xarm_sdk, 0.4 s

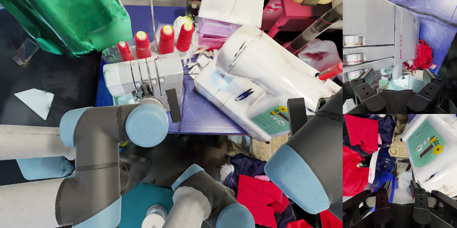R 290 -345 714, 9 -49 -87, 98 17 0, 34. L 304 116 568, 41 21 -89, -79 -41 -46, 85. Camera 148 6 1112, 24 5 -97, 24 -97 1
right.set_servo_cartesian([290.0, -345.2, 714.0, -179.9, 30.0, 100.1])
right.set_gripper_position(343)
left.set_servo_cartesian([303.7, 116.1, 568.1, -152.8, -0.2, -62.3])
left.set_gripper_position(850)

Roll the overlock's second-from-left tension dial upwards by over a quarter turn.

right.set_servo_cartesian([290.1, -345.2, 714.2, -179.9, 30.0, 100.0])
right.set_gripper_position(345)
left.set_servo_cartesian([313.7, 122.4, 582.7, -152.8, -0.1, -62.2])
